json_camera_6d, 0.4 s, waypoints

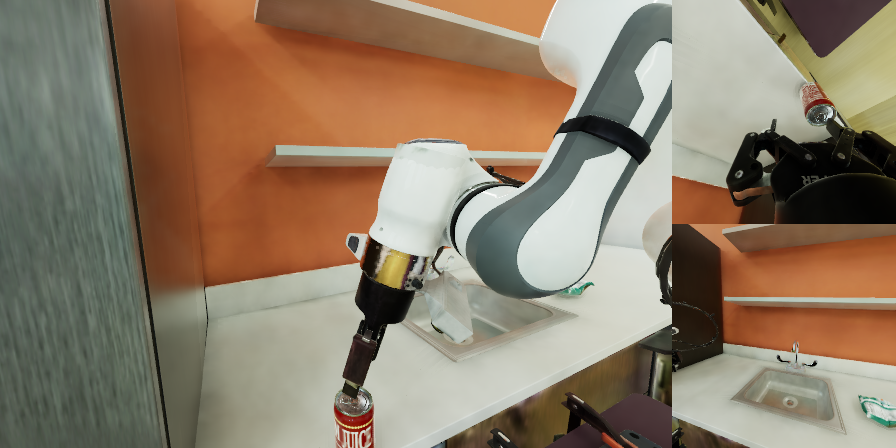R 34 225 409, -24 93 28, -36 18 -92, 87. Camera 513, -4 -99 -13
{"arm": {"position": [0.034, 0.225, 0.409], "rotation": [0.904, 0.314, -0.289, -0.356, 0.182, -0.917], "gripper": 0.087}}

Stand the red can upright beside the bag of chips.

{"arm": {"position": [0.039, 0.223, 0.370], "rotation": [0.910, 0.342, -0.236, -0.296, 0.136, -0.945], "gripper": 0.087}}
